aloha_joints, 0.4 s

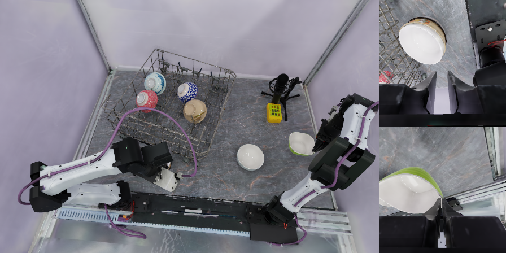R joints -32 104 95 -83 0 -1, 250 -458 154, -2 2 -100, -50 -87 -1, 3. L joints -66 57 59 -82 -6 46, 96 196 170, 16 -11 -98, -91 36 -19, 20. Camera -161 27 940, 51 4 -86, 9 -100 1
[-1.148, 0.991, 1.029, -1.434, -0.103, 0.811, 0.23, -0.558, 1.815, 1.659, -1.441, 0.003, -0.024, 0.04]

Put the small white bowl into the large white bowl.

[-1.130, 1.023, 0.989, -1.406, -0.119, 0.790, 0.23, -0.558, 1.815, 1.659, -1.441, 0.003, -0.024, 0.00]
